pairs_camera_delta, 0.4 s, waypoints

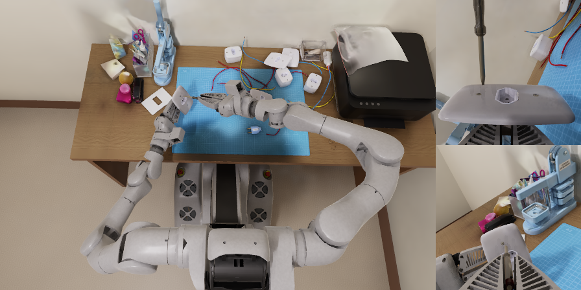R -62 -188 1193, -78 -24 58, 59 -60 54, 12. L -175 -198 1299, 28 -89 37, 42 46 78, 12. Camera 1252, 2 -34 -94

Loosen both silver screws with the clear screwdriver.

R: position x=-2 y=+1 z=-2 rotation rx=+10.5 ry=+2.4 rz=-7.5 grip=-12 | L: position x=+0 y=+0 z=+0 grip=-12
